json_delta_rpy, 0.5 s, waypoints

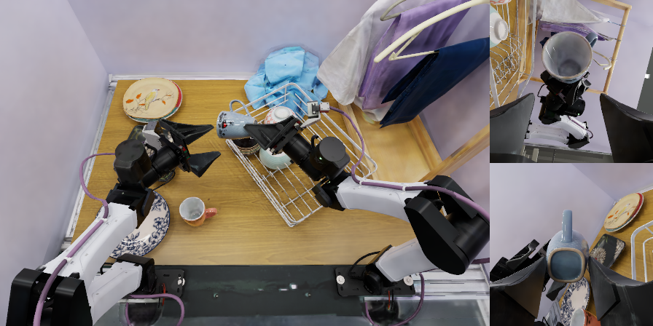R 326 14 264, 70 68 21, 52 -29 -81, 53. L 290 122 257, 70 -71 -7, 21 12 97, 85. Camera -111 42 853, 49 -1 -87, -1 -100 0

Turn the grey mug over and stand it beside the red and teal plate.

{"right": {"position": {"x": 0.1, "y": -0.3, "z": -1.4}, "rotation": {"roll": -0.2, "pitch": 0.2, "yaw": -0.1}, "grip": 0.14}, "left": {"position": {"x": 33.4, "y": -29.6, "z": -5.7}, "rotation": {"roll": -2.2, "pitch": 0.9, "yaw": -0.1}, "grip": 1.00}}
